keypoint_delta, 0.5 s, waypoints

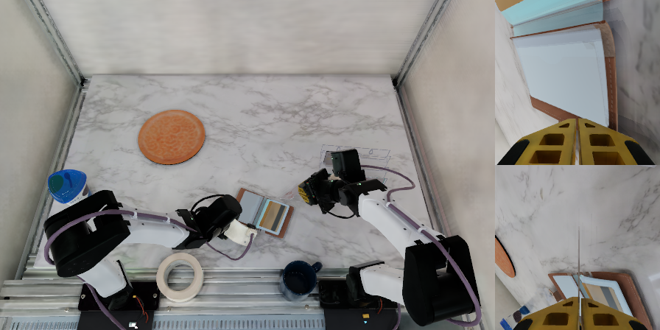R 163 868 427, -51 77 38, 44 61 -66, 0. L -27 927 389, 36 74 57, -42 68 -60, 0. Camera 944, 1 86 51, 100 -1 0

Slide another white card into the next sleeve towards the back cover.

R469540477444446489442448507 L501510500492510492497505498
